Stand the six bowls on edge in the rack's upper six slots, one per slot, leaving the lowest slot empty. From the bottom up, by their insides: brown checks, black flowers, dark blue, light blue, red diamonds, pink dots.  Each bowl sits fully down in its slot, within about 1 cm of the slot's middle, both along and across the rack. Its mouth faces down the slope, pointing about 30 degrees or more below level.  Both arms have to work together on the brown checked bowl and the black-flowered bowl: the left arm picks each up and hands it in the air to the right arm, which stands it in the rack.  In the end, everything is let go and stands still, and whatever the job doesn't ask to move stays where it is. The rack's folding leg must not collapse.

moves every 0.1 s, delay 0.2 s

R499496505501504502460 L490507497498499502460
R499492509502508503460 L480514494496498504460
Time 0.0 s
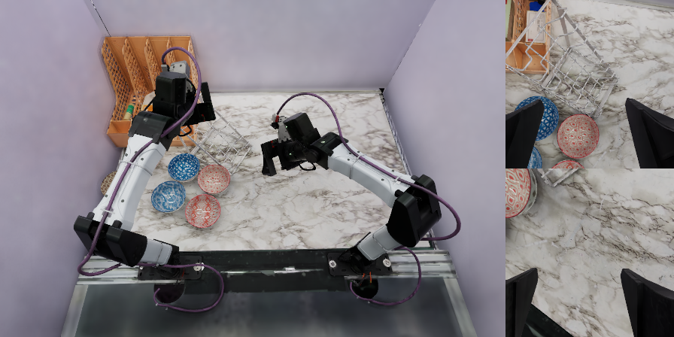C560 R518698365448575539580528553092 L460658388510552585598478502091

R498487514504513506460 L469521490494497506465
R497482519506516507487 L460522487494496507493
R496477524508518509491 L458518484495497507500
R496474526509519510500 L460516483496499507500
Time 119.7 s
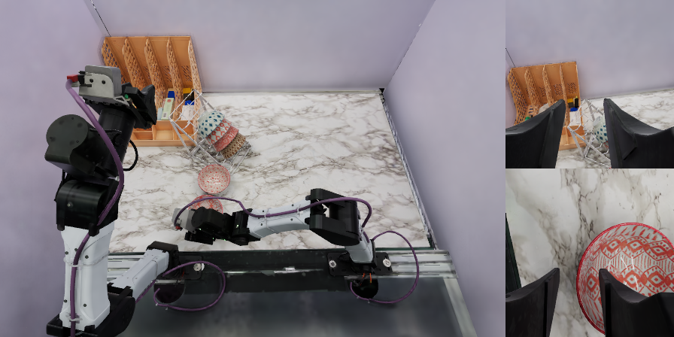C560 R454724321427563527515477596040 L444601356513482597599501486044

R500477500500500500494
R500459502498503504494
R500441503496506507494
R499429507493510515494
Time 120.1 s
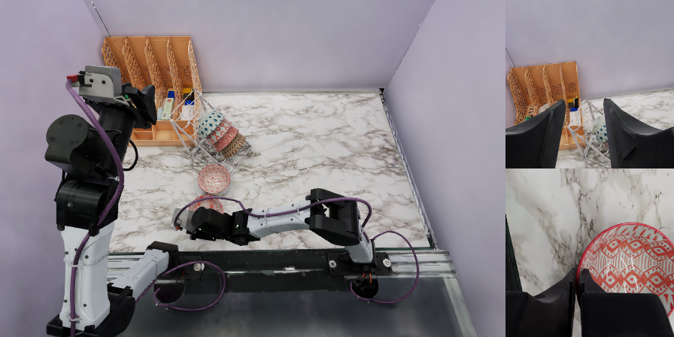C560 R455724321427563527515477596007 L444601356513482597599501486044

R495416512492514522494
R489420513495512524494
R488421518494513526494
R490425525493515527494
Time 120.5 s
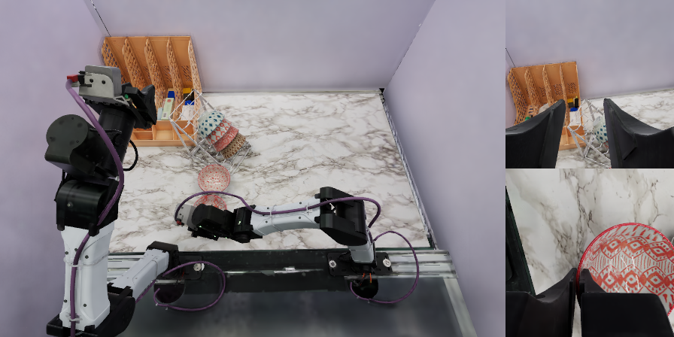C560 R458718320429565527521483596007 L444601356513482597599501486044

R492424532491518529494
R491430527494515527494
R491426526494515529494
R492426526494515530494
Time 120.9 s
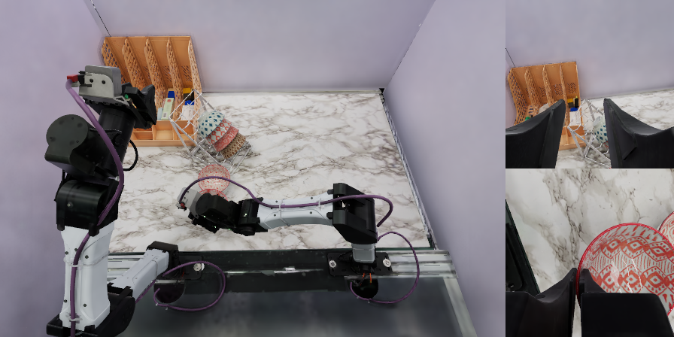C560 R458709324425559531535495594007 L444601356513482597599501486044

R494425532492517532494
R495433527495514528494
R496430531495515529494
R497429531494515530494
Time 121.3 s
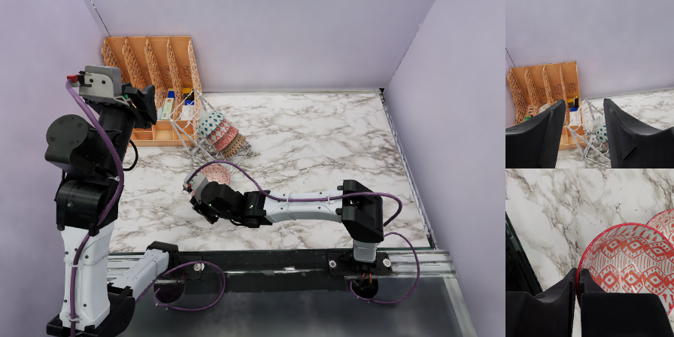C560 R457702328422552535545507589007 L444601356513482597599501486044

R498425535493517533494
R498430529496514529494
R499427531496515530494
R499425530495515532494
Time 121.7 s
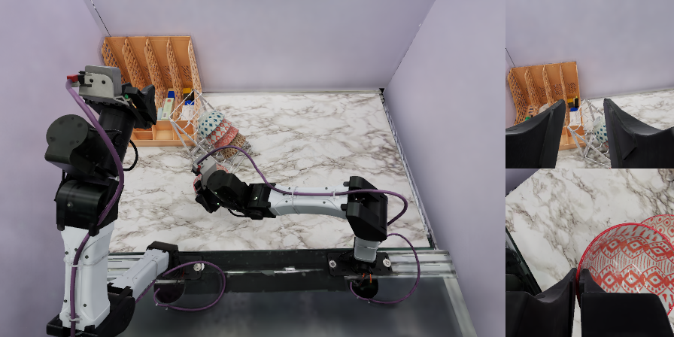C560 R457696335421545542554521581007 L444601356513482597599501486044

R499431525497512528494
R501426529496513530494
R501431524499511526494
R502425527498512529494
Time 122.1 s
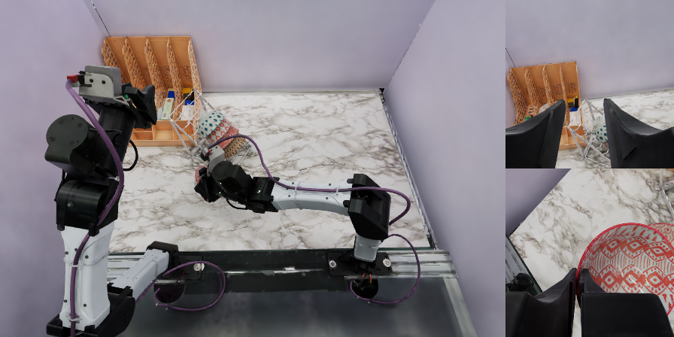C560 R457690343421537549561536571007 L444601356513482597599501486044

R501428521501510526494
R501422526499512530494
R501424522501510527494
R501427518503508525494
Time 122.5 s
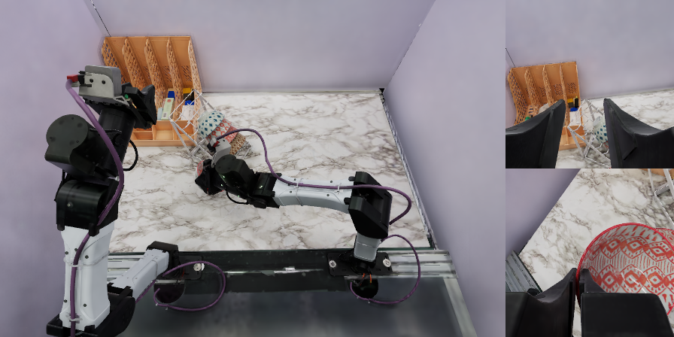C560 R457688348423534553563546562007 L444601356513482597599501486044

R502422523502510528494
R501423520503508527494
R501425518504507525494
R501428514506506522494
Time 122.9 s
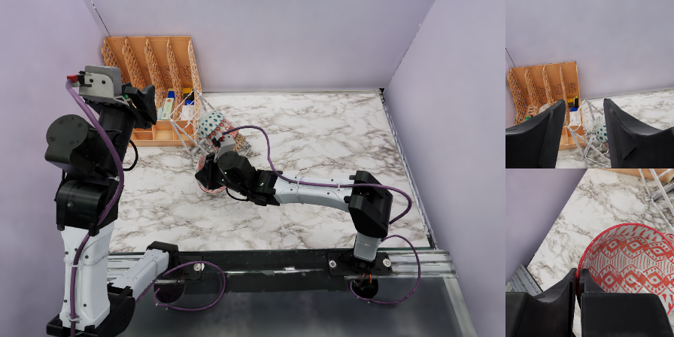C560 R458686351424530557563554556007 L444601356513482597599501486044

R503422520503508526494
R502423518504508525494
R502424516504507524494
R501426514506505522494
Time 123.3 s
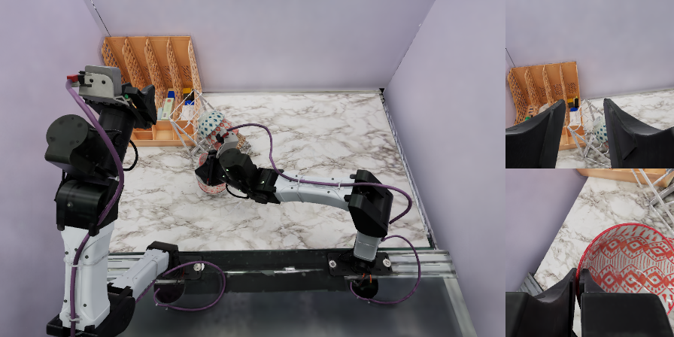C560 R458684354425528560563558551007 L444601356513482597599501486044

R500428510507504521494
R500428509507503520494
R502421519505507526494
R503425518504507524494
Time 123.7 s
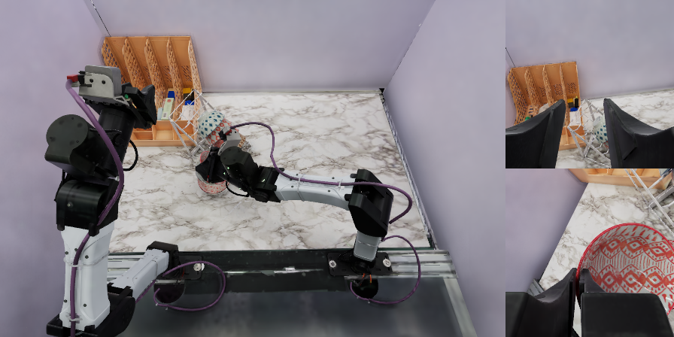C560 R458683355426527561563561548007 L444601356513482597599501486044

R505430525501510527494
R507444527497511526494
R506453530493512527494
R507456533492513528494
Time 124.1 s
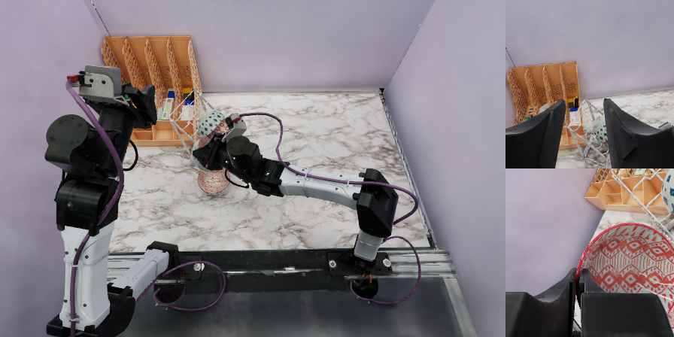C560 R458667361427513567554571545007 L444601356513482597599501486044

R506456534491513529494
R504460535491513530494
R503467535491513529494
R502475536490512528494
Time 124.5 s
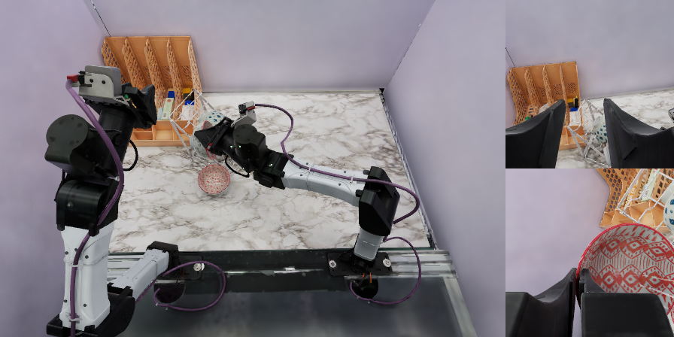C560 R461658368434505575544584533007 L444601356513482597599501486044

R502481536490512527494
R503482537490512527494
R504481538491512528494
R505483539491512529494
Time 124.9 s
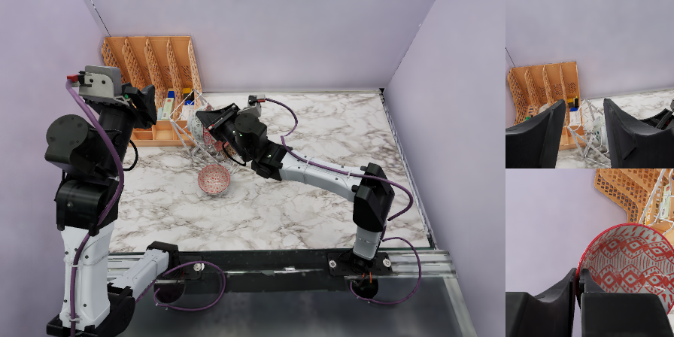C560 R463649378444498583526594520007 L444601356513482597599501486044

R505486539491512529494
R506496541491512529494
R505502540492511527494
R503506532494508522494
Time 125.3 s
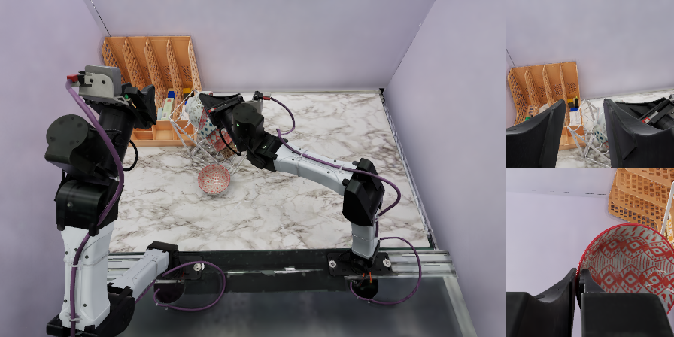C560 R465643390458494590502600508007 L444601356513482597599501486044

R502510527495507518494
R502509521497505515494
R501507517498504514494
R500506516499504512494
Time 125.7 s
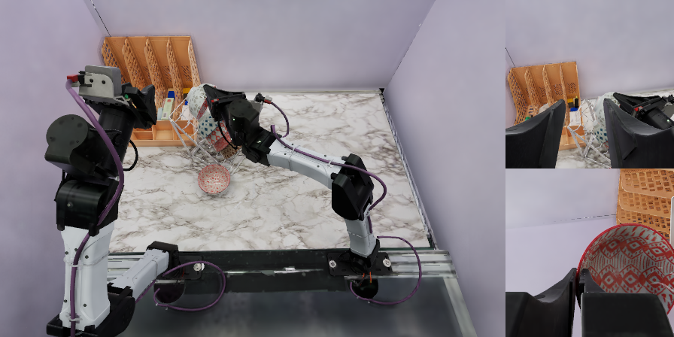C560 R466646400468495595486599501007 L444601356513482597599501486044

R500505515499503511494
R499505513500503509494
R499506512500502509494
R499506512500502508494
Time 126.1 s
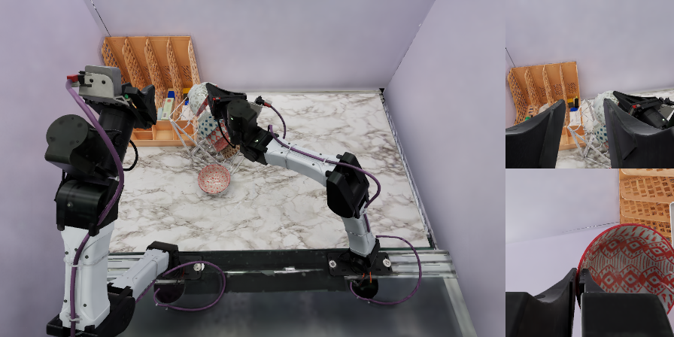C560 R467648403472495596479598499007 L444601356513482597599501486044

R498506512500502508494
R498505510500501507494
R498503508501501506494
R497502505501500505494
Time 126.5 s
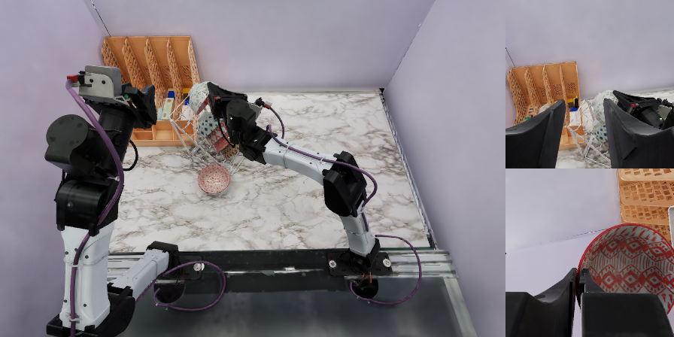C560 R468649406475496597475597498007 L444601356513482597599501486044

R497502504501500504494
R496502504501500504494
R496502504501500504494
R496503504501499503494
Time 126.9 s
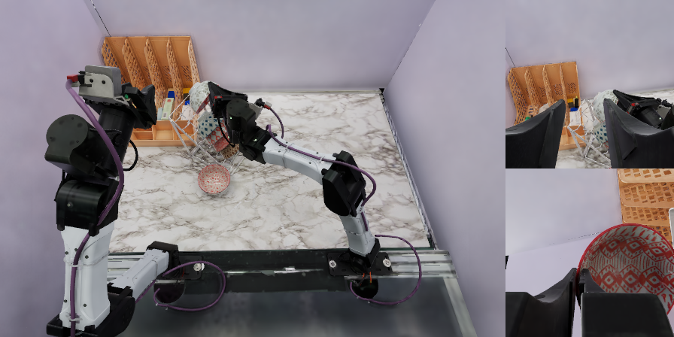C560 R468649406476495597473596498007 L444601356513482597599501486044

R498502503
hold
R500497500
R499497499
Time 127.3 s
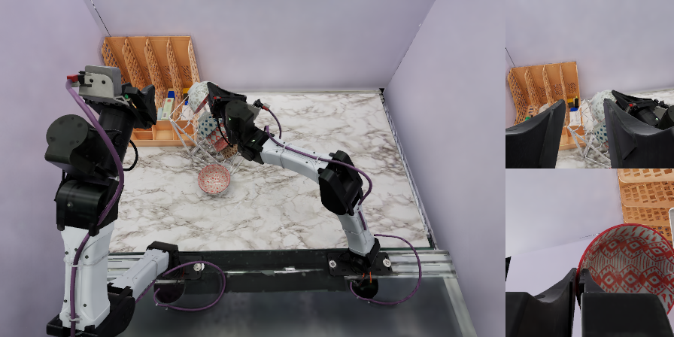C560 R467651407477495597471596498007 L444601356513482597599501486044

R499499498
R499499498
R499499498
R499500498
R499500498
R499500498
hold
R498506499502500501494
R497513500503500502494
R496523502505501504494
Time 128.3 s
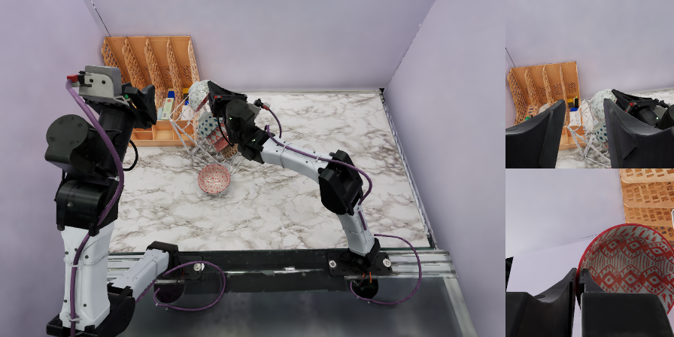C560 R468650408477494597470595499007 L444601356513482597599501486044

R494538504506501503494
R491550505505501502494
R491554506506501502494
R492547505506501503494
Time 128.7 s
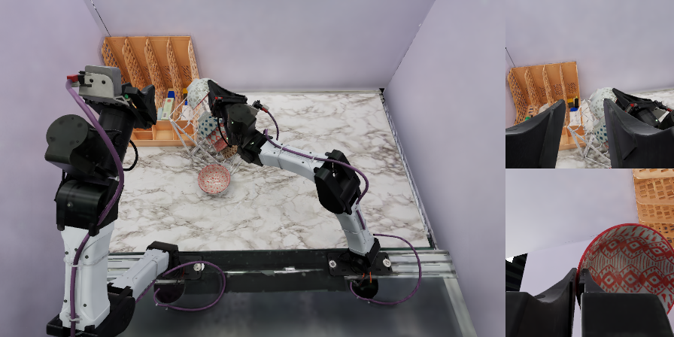C560 R468649408477487596463593504007 L444601356513482597599501486044

R493538504506501504494
R497531501505501504494
R500528499504501503494
R503525498
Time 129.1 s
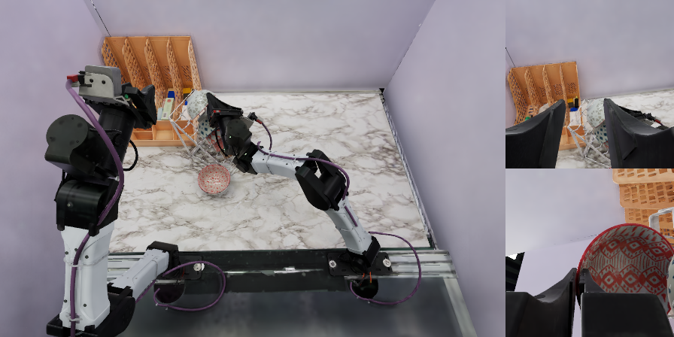C560 R464665410478481596460591509007 L444601356513482597599501486044

R505527498
R503529499499501496494
R501532500497501494494
R500529500497501494514
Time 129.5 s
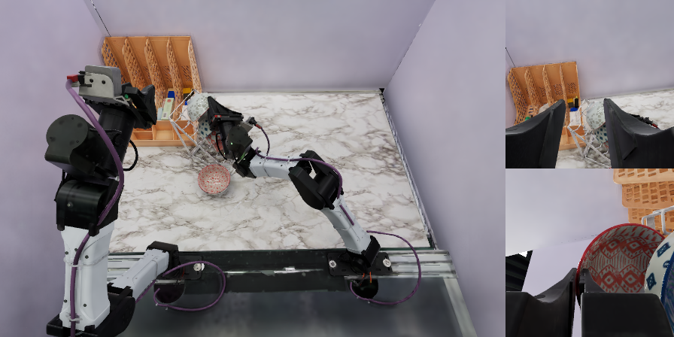C560 R465668410480476595455589512007 L444601356513482597599501486044

R499526500497501494507
R499524501497501494506
R500524501497501494500
R500523501497501495500
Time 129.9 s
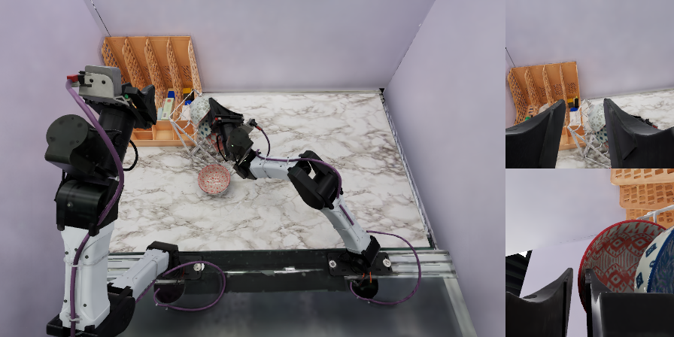C560 R465670410480477595456589512016 L444601356513482597599501486044

R500523501497501494500
R499524501493500489504
R498524502490498483500
R498521502486497479508
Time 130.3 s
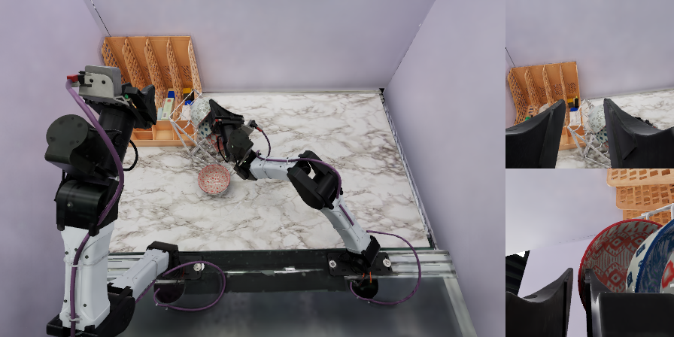C560 R465672410479478595457589511015 L444601356513482597599501486044

R497516501484495476507
R503518496486495478506
R510519493489496483500
R520518488492497486500
